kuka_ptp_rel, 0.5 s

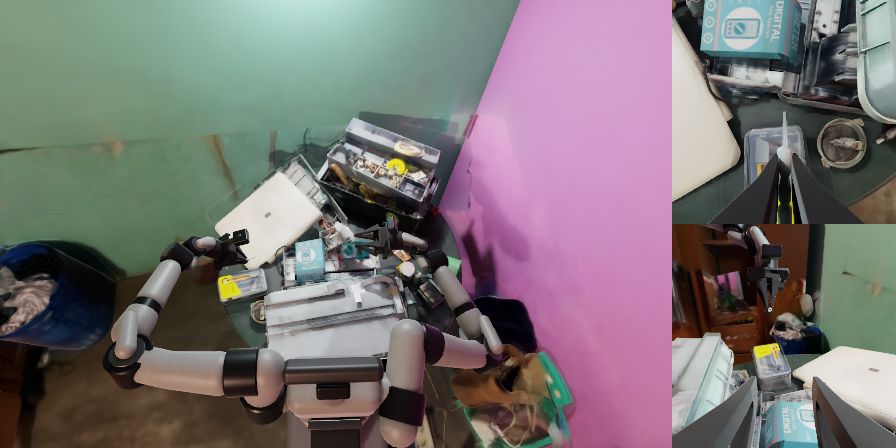R joints -8 58 -8 -119 58 1 -68, 434 -84 253, 0 100 7, 100 0 0, 34. L joints -74 82 -73 -100 40 6 -67, 396 274 213, 7 -58 -81, -98 -19 5, 8. Camera -128 -7 1247, 53 -1 -85, -3 -100 -1

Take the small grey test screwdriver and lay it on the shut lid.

R: PTP_REL {A1 -0.01, A2 0.08, A3 0.05, A4 -0.11, A5 -0.34, A6 -0.09, A7 0.10}
R: GRIP(34.8)
L: PTP_REL {A1 2.77, A2 -5.72, A3 -8.38, A4 -4.13, A5 -17.57, A6 16.57, A7 13.50}
L: GRIP(0.6)
